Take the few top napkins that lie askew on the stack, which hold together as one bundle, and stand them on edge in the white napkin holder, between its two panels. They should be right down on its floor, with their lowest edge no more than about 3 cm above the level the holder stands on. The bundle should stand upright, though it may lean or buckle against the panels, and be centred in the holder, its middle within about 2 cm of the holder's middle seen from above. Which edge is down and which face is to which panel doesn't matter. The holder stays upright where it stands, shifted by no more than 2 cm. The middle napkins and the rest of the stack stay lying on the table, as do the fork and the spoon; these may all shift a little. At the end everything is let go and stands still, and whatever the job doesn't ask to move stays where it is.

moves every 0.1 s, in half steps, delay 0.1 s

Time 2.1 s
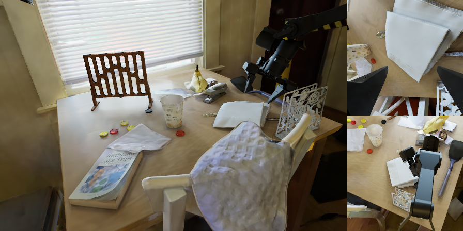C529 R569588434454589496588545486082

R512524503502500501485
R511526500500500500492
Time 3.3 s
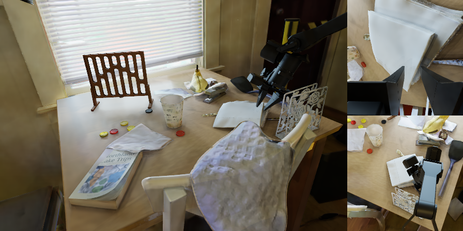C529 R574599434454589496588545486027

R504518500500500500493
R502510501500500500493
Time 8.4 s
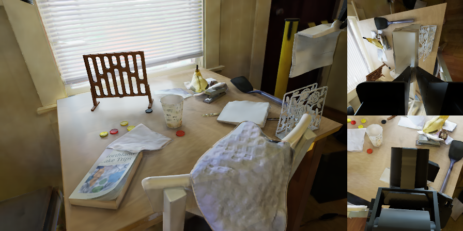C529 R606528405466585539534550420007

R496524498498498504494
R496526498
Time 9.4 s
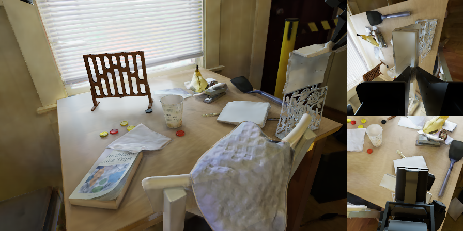C529 R604541405459584536533550420007

R500530500489500495494
R500532500487500495494
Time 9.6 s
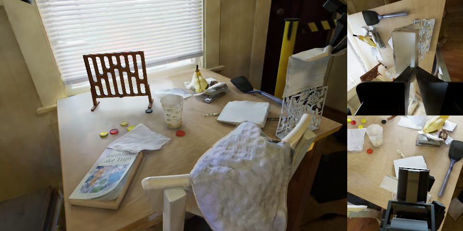C529 R604544405460585533533547418007

R498522499491500496494
R498522499491500496494
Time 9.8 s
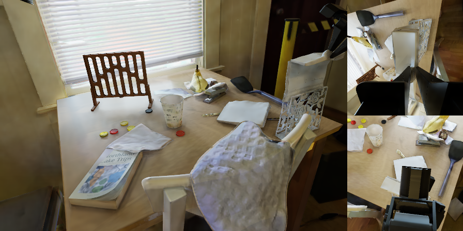C529 R604547405462587530533543416007

R500526500487500495494
R500532500483500493494
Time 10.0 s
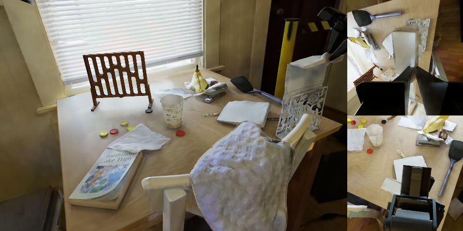C529 R603549405463589527534540415007

R500520500489500495494
R499518502489498495494
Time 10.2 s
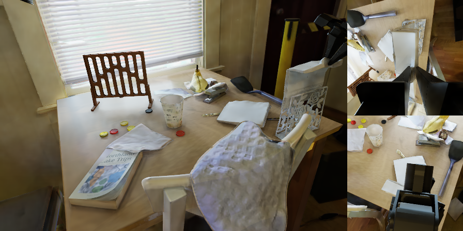C529 R604552405465591522534535413007

R499524502484498491494
R499530502480500490494
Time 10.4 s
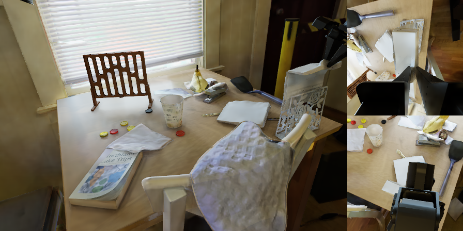C529 R604554405467592518536531412007

R497520501487500495494
R498518504487500495494
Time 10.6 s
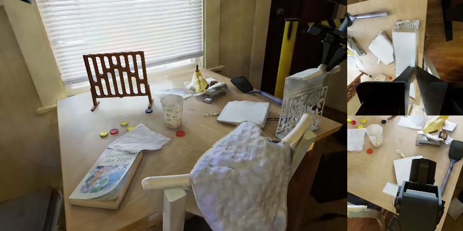C529 R603556405470594512537524410007

R498520504483500493494
R498524504481500492494
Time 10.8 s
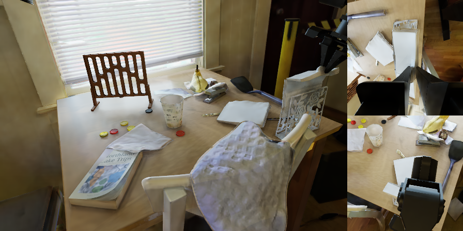C529 R603558406471595508537519409007

R497522501485500494494
R497518503487498495494
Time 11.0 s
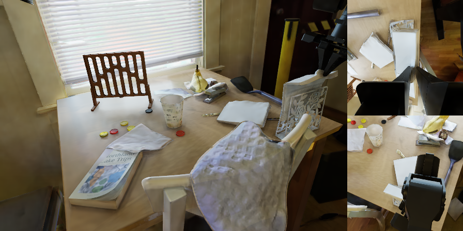C529 R603561406474596502537512408007

R498516504487500495494
R498514504487500495494
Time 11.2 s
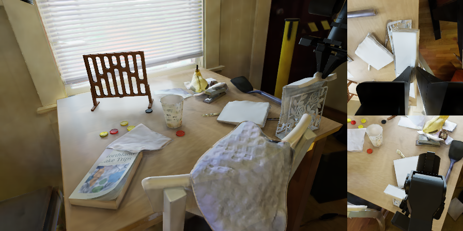C529 R603562406475597498537507408007

R498514504487500495494
R498512504489500495494
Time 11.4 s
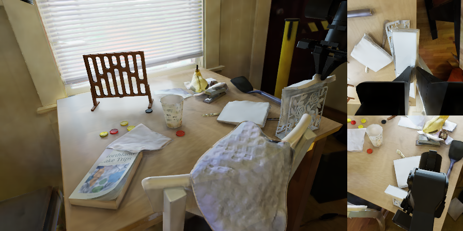C529 R603564407477597494537503407007

R499510502491500496494
R500506500
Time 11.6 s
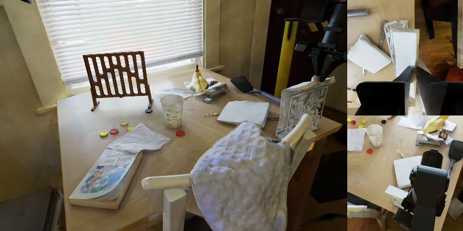C529 R603565407479597490537498407007

R499506502494498498494
R499508502493498497494
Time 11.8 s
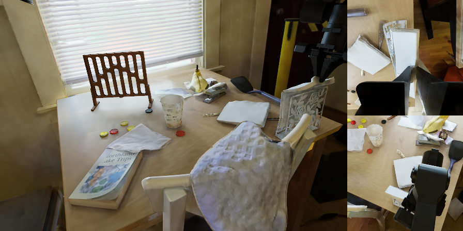C529 R603566407479597488537497407007

R497510501493500497494
R497508501494500498494
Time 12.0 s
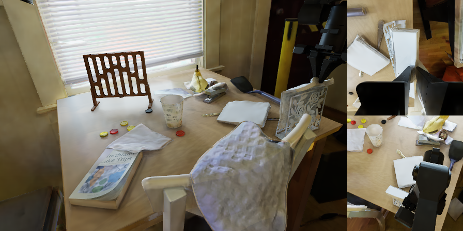C529 R602566408481597486538494408007

R499508502493500497494
R499508502493500497494
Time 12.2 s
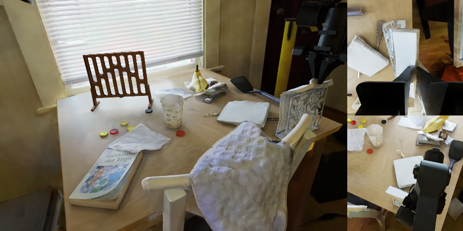C529 R602567408481597484538492408007

R499508502493500497494
R497504501
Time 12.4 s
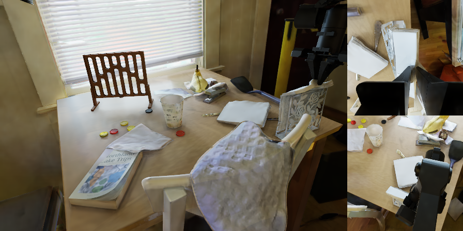C529 R602568408482597481537489408007

R499504502496500498494
R499506502494500498494
